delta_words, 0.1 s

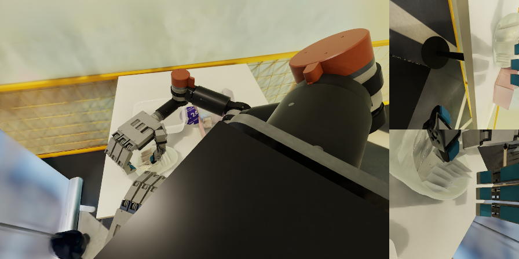R -200 622 319, -10 99 -13, 94 13 31, 49, tips -99 -59 140, -108 -124 141, -80 -138 137, -53 -154 134. L -118 686 143, 34 87 34, -26 -26 93, 145, tips -106 36 147, -156 203 128, -127 221 127, -100 244 121. Base. Head -52 53. Camera 690, -1 80 60, 100 1 0

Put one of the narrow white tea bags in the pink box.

R down 3 near 1 tipaway 0 open 1t500500500i500500500m500501500r500501500 L right 0 tipaway 0 close 1i500501500m500500500r500500500 B500500500 E501499
